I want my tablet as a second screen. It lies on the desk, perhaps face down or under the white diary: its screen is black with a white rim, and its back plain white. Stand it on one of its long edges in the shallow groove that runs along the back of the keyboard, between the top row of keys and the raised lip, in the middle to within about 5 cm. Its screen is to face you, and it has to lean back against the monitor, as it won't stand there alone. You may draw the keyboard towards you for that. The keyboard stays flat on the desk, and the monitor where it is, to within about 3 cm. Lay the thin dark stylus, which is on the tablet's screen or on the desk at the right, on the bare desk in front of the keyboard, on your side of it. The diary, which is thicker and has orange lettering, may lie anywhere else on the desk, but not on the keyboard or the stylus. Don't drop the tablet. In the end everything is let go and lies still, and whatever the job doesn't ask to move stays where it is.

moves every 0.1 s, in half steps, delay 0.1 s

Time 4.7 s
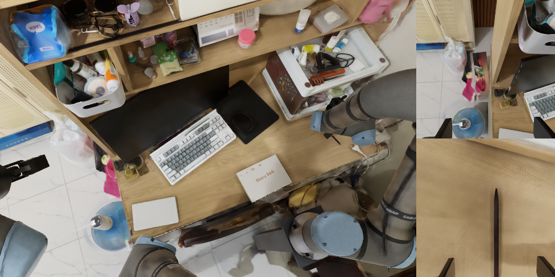C568 R637795380500600500581500559088 L393647294484587546593499536087

hold
R500500498500500500460
R502502498500500500460
R502504498500500500460
R504506498
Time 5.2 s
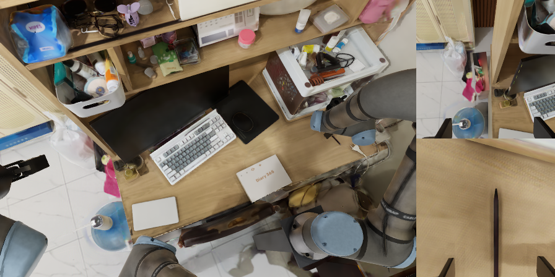C568 R637795380500600500581500559079 L393647294484587546593499536087

R504508498500500500460
R504508498500500500467
R504508498500500500482
R504508500500500500482
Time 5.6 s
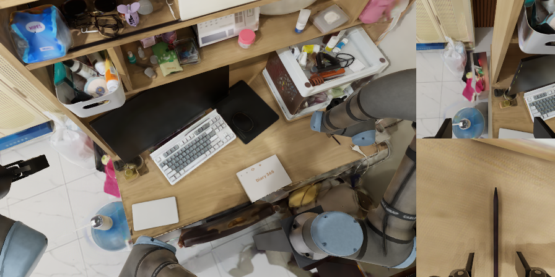C568 R637796380500600500581500559043 L393647294484587546593499536087

R504508500500500500488
R506508500
R506508500
R506508500
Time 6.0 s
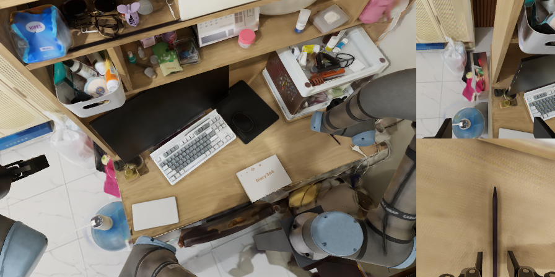C568 R638797380500600500581500559030 L393647294484587546593499536087

R504508500
R502508500
R502506500
R500506500
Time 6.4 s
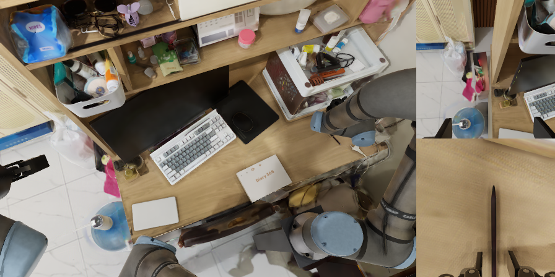C568 R638798380500600500581500559031 L393647294484587546593499536087

R500506500
R500506498
R500506500
R502506500
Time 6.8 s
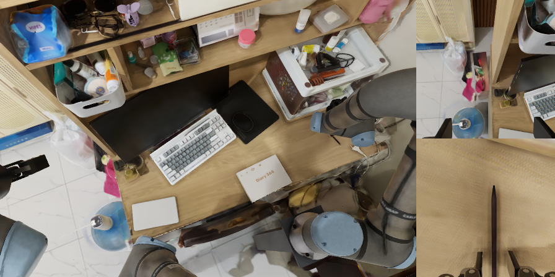C568 R638798380500600500581500559031 L393647294484587546593499536087

R502506500
R502506500
R500506500
R500506500
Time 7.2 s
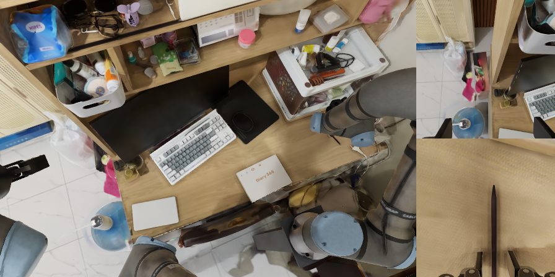C568 R638799380500600500581500559031 L393647294484587546593499536087

R500506500
R500506500
R500506500
R500506500
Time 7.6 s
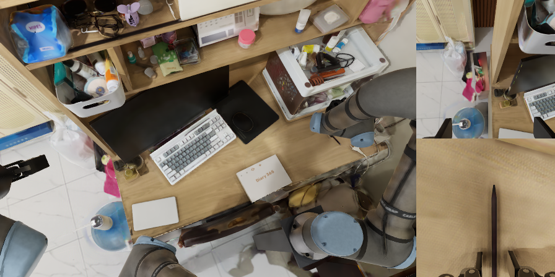C568 R638800379500600500581500559031 L393647294484587546593499536087

R500506500
R500506500
R500506500
R500500500
hold
R500498498
R500496498
R500494498
R500492498
R500492500
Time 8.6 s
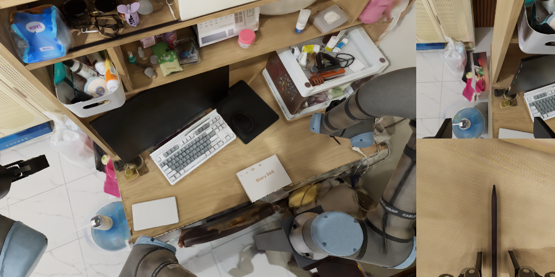C568 R638800379500600500581500559031 L393647294484587546593499536087

R500494500
R500496498
hold
hold
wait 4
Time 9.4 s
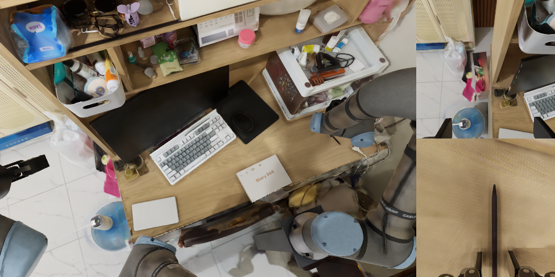C568 R638799379500600500581500559031 L393647294484587546593499536087

R500502500
R500504500
R500506502
R500506502
R500506500
R500504500
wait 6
R500500500500500500470
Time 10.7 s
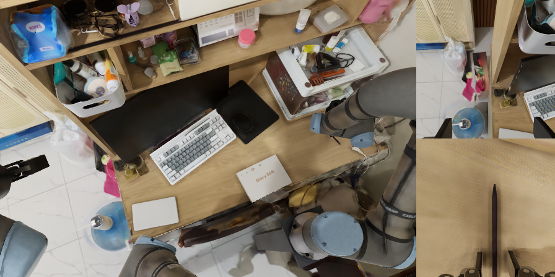C568 R638800379500600500581500559031 L393647294484587546593499536087

R500500500500500500470
R500500500500500500470
hold
R500500500500500500479
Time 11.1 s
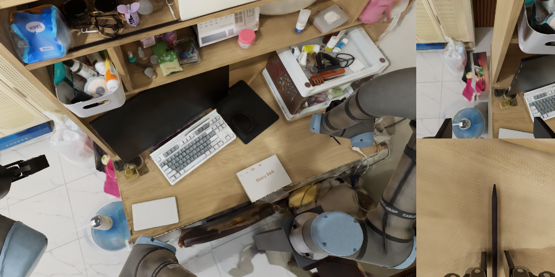C568 R638800379500600500581500559006 L393647294484587546593499536087

R500500500500500500495
hold
hold
hold
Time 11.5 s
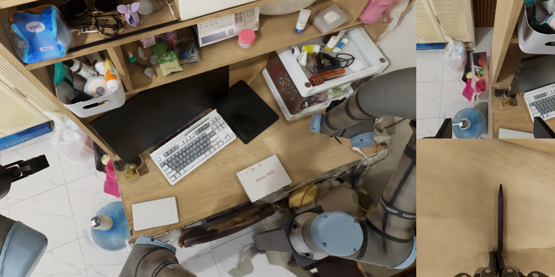C568 R638800379500600500581500559005 L393647294484587546593499536087

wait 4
R500486500
R500472500
R473438488500484500496
R445408477500468500496
R420384468500452500496
R404370461500442500496
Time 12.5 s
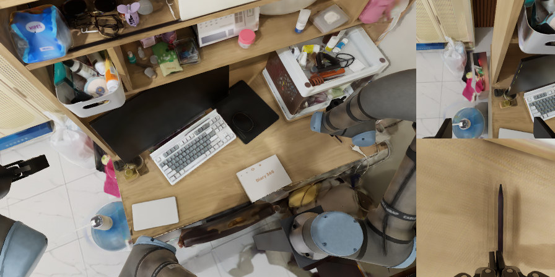C568 R635792378500600500576500565005 L393647294484587546593499536087

R394364456500438500496
R390362454500436500496
R416394463500450500496
R416394461500450500496
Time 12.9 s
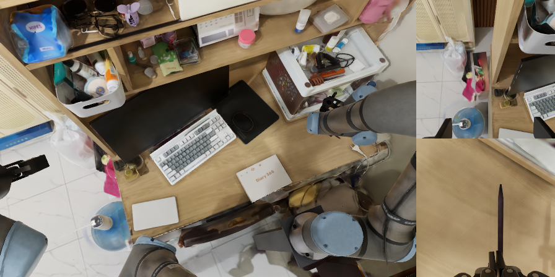C568 R622776373500600500557500582005 L393647294484587546593499536087

R414392461500448500496
R404380457500442500496
R396370454500438500496
R420398464500452500496
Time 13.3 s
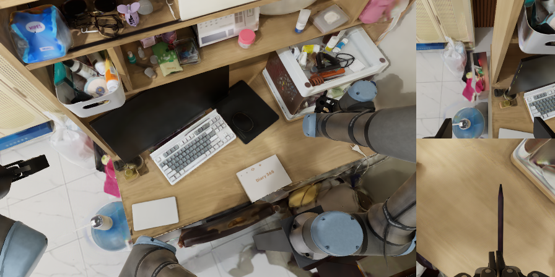C568 R612763369500600500538500593005 L393647294484587546593499536087

R443430473500466500496
R469460482500480500496
R485480489500490500496
R492490494
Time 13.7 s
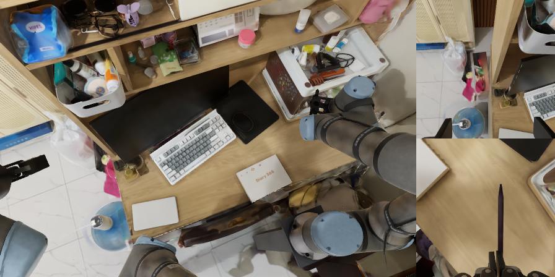C568 R605754366500600500525500597005 L393647294484587546593499536087

R496496496
R498498498
hold
hold
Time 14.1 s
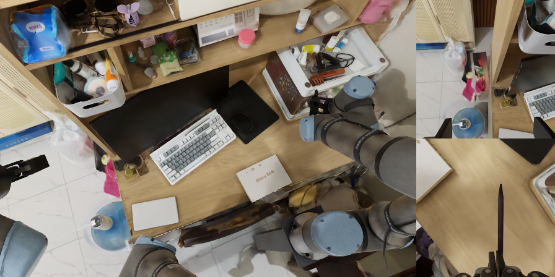C568 R605754365500600500524500597005 L393647294484587546593499536087

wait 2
R492504504
R469512508500496500496
R433522518500492500496
R389536524500486500496
R340550525500478500496
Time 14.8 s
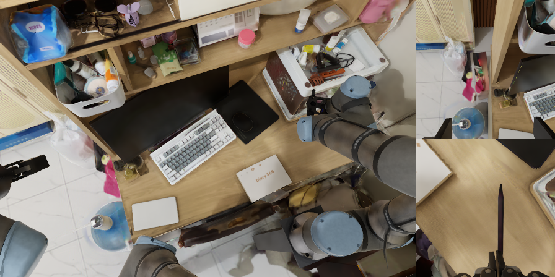C568 R600755367500600500522499598005 L393647294484587546593499536087

R297564521500472500496
R257578507500468500496
R304564499500474500496
R283570480500472500496
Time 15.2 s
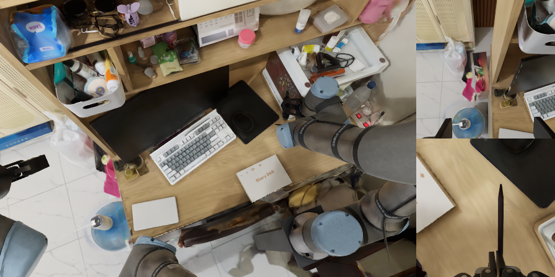C568 R575763369500600501510499599005 L393647294484587546593499536087

R264578455500468500496
R310562457500474500496
R287572432500470500496
R275578405500466500496
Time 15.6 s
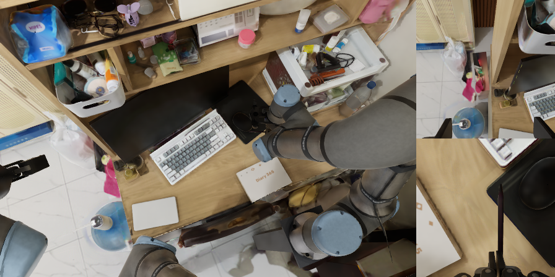C568 R550771365500600501499499600005 L393647294484587546593499536087

R320564418500474500496
R308572389500470500496
R309576367500468500496
R305582341500466498496
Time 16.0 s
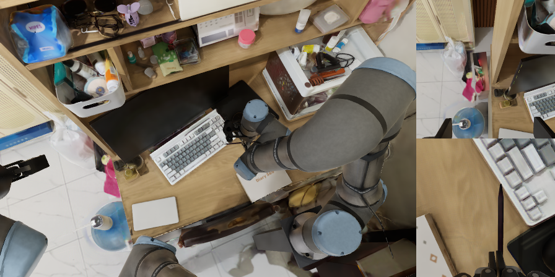C568 R526779354500600501486499599005 L393647294484587546593499536087

R349564367500472498496
R364564360500474498496
R382560359500474500496
R394558360500476500496
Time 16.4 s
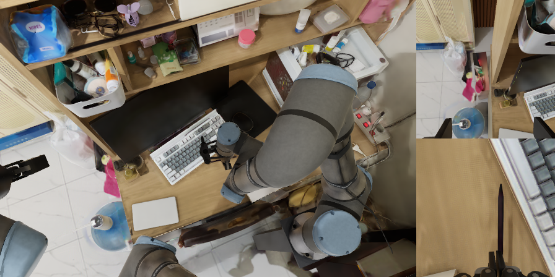C568 R507788337500600501474500597005 L393647294484587546593499536087

R413550373500478500496
R438540398500484500496
R460526432500490500496
R478516461
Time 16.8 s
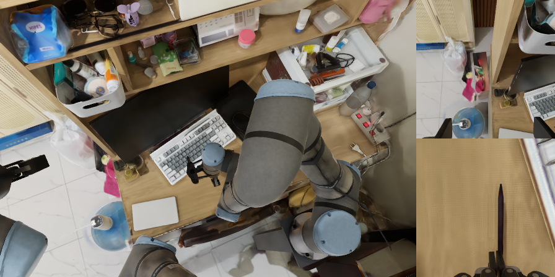C568 R497793322500600501466499594005 L393647294484587546593499536087

R489508479
R495504490
R498502496
hold
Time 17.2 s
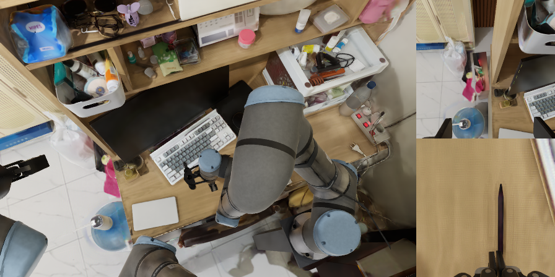C568 R495794320500600501465499594005 L393647294484587546593499536087

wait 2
R500506500
R500508500
R500510500
R500512500
R498510500
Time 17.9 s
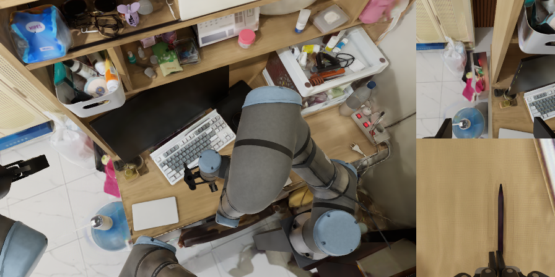C568 R496795320500600501465500594005 L393647294484587546593499536087

R498510502
R498510502
R498508502
R498508502
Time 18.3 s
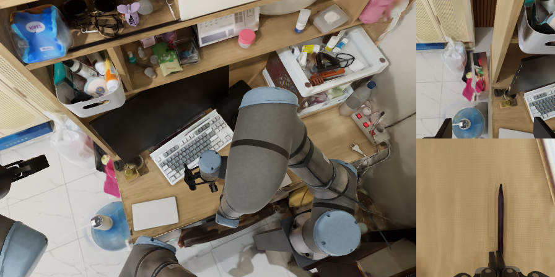C568 R496797320500600501465500594005 L393647294484587546593499536087

R498508502
R498508502
R498508502
R498508502
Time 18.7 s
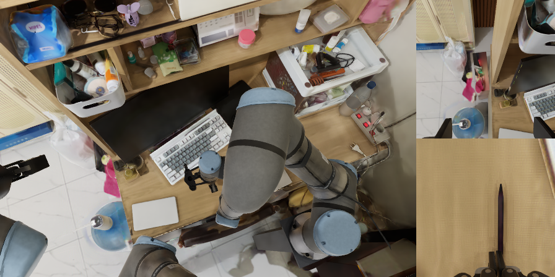C568 R496798320500600501465500594005 L393647294484587546593499536087

R498508502
R498506502
R498506502
R498504502
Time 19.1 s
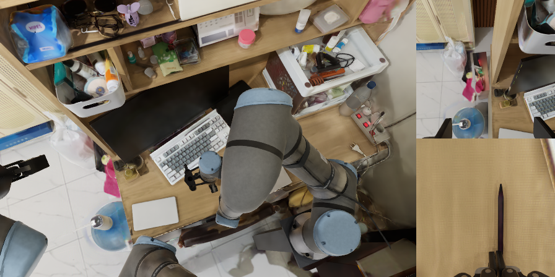C568 R496799320500600501465500594005 L393647294484587546593499536087

R498504502
hold
hold
hold
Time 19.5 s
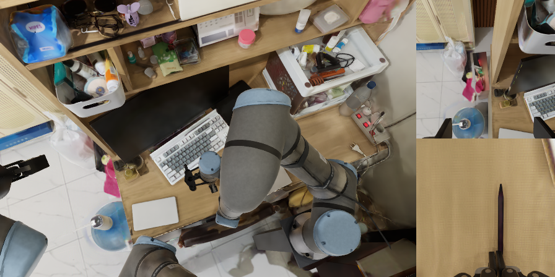C568 R496799320500600501465499594005 L393647294484587546593499536087

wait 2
R498498502500500500540
R498496500500500500540
R500482500500500500540
R500468500500500500540
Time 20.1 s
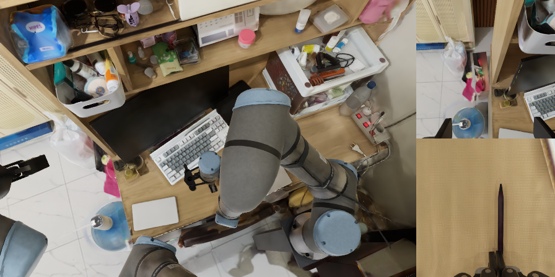C568 R495799320500600501465500594012 L393647294484587546593499536087

R483438481500516500540
R468414462500532500534
R468426462500530500519
R476444469500524500518
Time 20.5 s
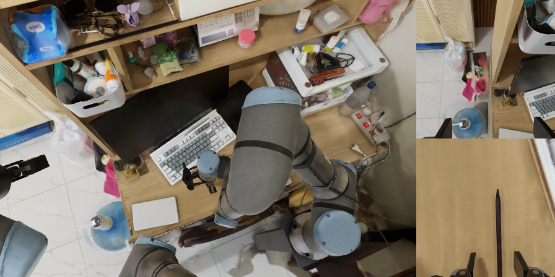C568 R493792318500600501472499596049 L393647294484587546593499536087

R485466479500514500514
R495482488500508500505
R498492494
R500496496
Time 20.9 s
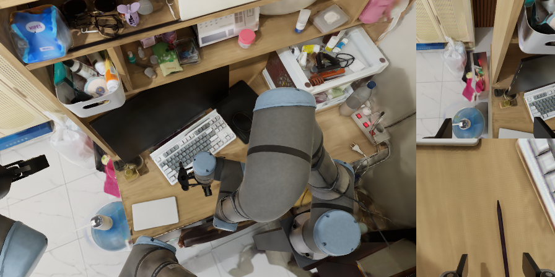C568 R491788316500600501478499597063 L393647294484587546593499536087

hold
hold
hold
hold
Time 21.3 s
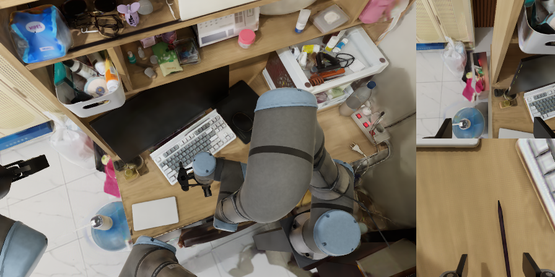C568 R491787315500600501478499598063 L393647294484587546593499536087

hold
L494506502
L480520503498500494500
L458546508495500488500
L429580510491500479500
L403616513490498471500
L381654509488498463500
L368692505486498455500
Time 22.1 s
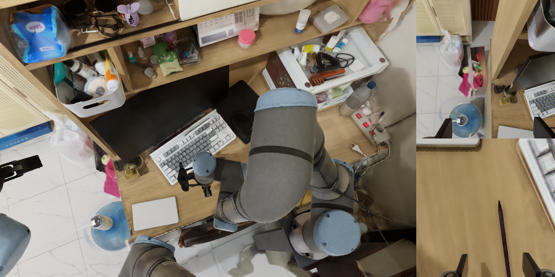C568 R491787315500600501478499598063 L384657295491590542593491537087

L362728494487498447500
L394686492490498457500
L399710482491498453500
L409734473493498448500
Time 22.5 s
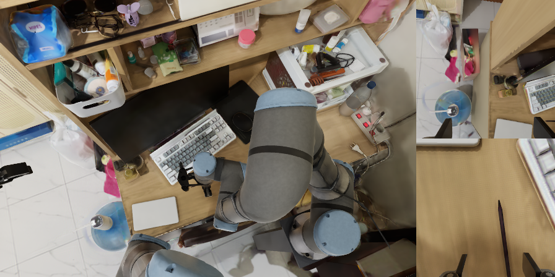C568 R491788315500600501478499598063 L368681295509592538589476538087

L431690474494498458500
L440724465495496450500
L457750454497496444500
L470704460499496454500
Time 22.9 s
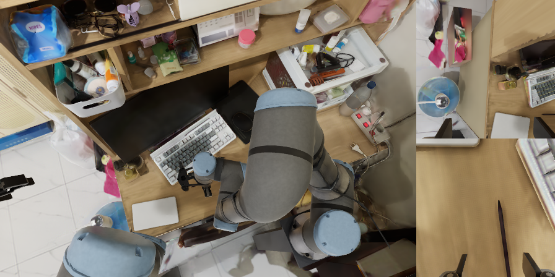C568 R491788315500600501478499598063 L359707291527590535582459540087

L489730451501494448500
L511748445503492442500
L517698455503494454500
L539716448505492446500
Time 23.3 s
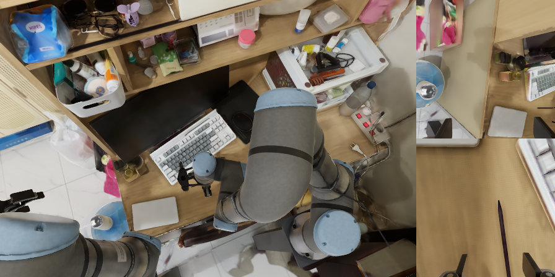C568 R491788315500600501478499598063 L358736285545581536570442542087

L563722445509492444500
L589734443511490439500
L579684454511490451500
L596676459513490449500
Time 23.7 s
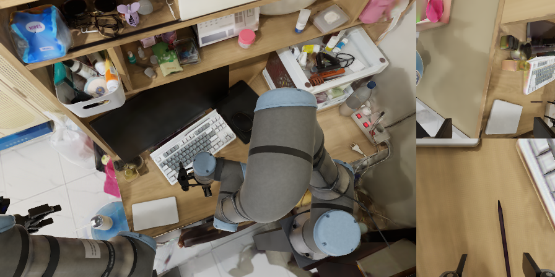C568 R491788315500600501478499598063 L365762279561568541553427542087

L612662464515488449500
L628656469515486449500
L636644473517486449500
L635622481517486453500
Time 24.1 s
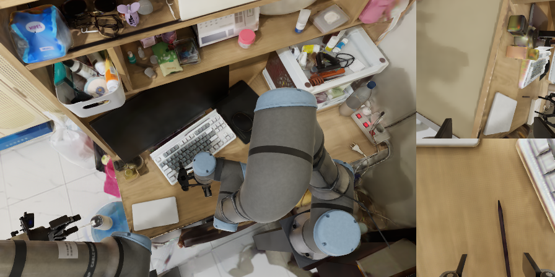C568 R491788315500600501478499598063 L378781274572551547535415540087

L623598489514488459500
L605574494512490467500
L578550496509492476500
L550530499507494484500
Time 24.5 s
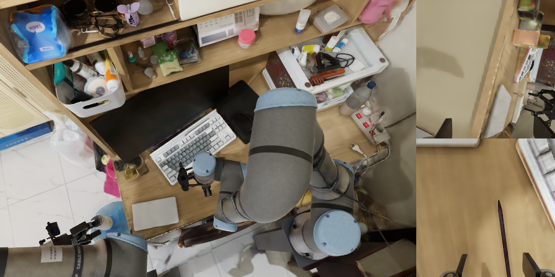C568 R491788315500600501478499598063 L392792273576536553518409536087

L530516500504496492500
L516508501
L508504500
L504502500
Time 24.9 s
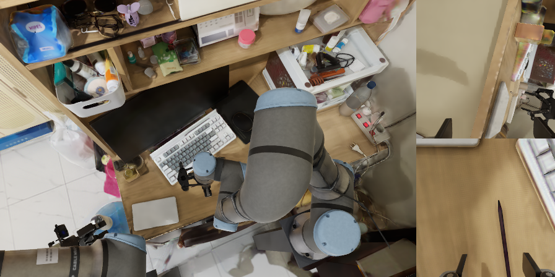C568 R491788315500600501478499598063 L395794273577533555515407535087

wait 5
R469508474
R407524413500502500500
R350542343
R366540356
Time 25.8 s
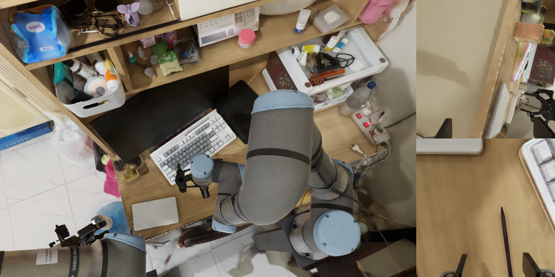C568 R485789310500600501478499598063 L395794273577533555515407534087

R376540351498504498500
R420530395
R450520431
R474512461
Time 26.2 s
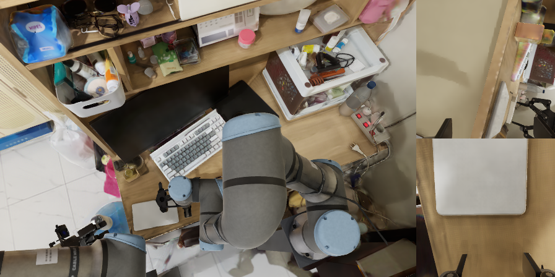C568 R471793294500600500480500598063 L395794273577533555515407534087

R487508479
R495506490
R498504496
hold
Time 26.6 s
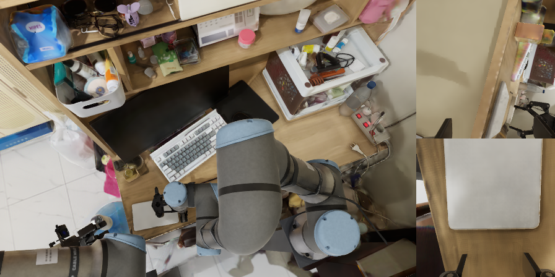C568 R469794291501600500480500598063 L395794273577533555515407534087

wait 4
R498510498
R496522494502498502500
R494528492
R490532491
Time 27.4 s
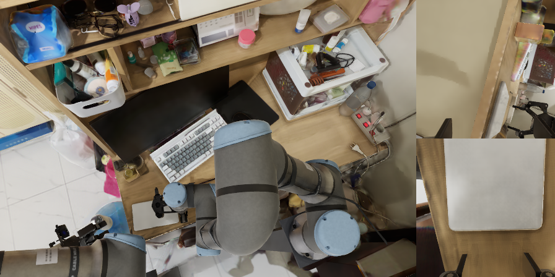C568 R469795291501600500480500598063 L395794273577533555515407534087

R488532493
R484526495
R480518495
R475512489500506500500
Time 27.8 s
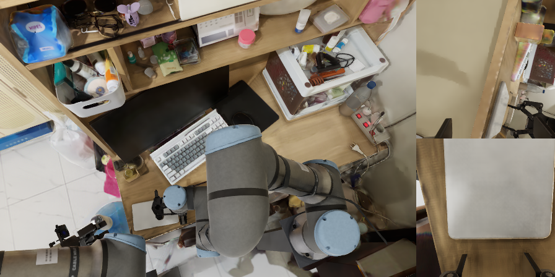C568 R468799290500600501479500598063 L395794273577533555515407534087

R469506484500510500500
R465504478500516500500
R461502474500518500500
R465500476500518500500
